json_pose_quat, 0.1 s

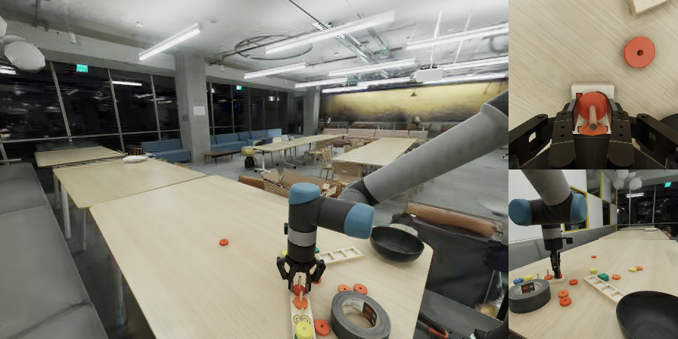R 499 51 34, 0 0 -100, -95 -32 0, 34. Camera 401 542 511, 42 -87 -26, -90 -43 -1
{"arm": {"position": [0.499, 0.051, 0.034], "rotation": [0.001, 0.814, -0.581, 0.000], "gripper": 0.034}}

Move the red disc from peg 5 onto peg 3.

{"arm": {"position": [0.502, 0.050, 0.060], "gripper": 0.000}}
